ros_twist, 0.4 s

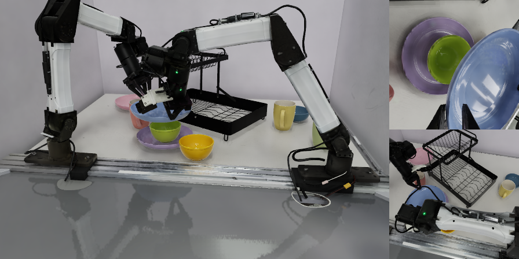R 83 70 151, 37 20 -91, -77 -47 -42, 3. L 238 187 158, -20 -46 -86, -64 -61 47, 22. Camera -853 -112 498, 92 11 -38, 12 -99 0

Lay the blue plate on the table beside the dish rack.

right_twist: {linear: {x: -0.002, y: 0.000, z: -0.007}, angular: {x: -0.03, y: 0.01, z: 0.02}}
right_gripper: {position: 0.000}
left_twist: {linear: {x: 0.028, y: 0.045, z: 0.076}, angular: {x: 0.01, y: -0.06, z: -0.03}}
left_gripper: {position: 0.023}
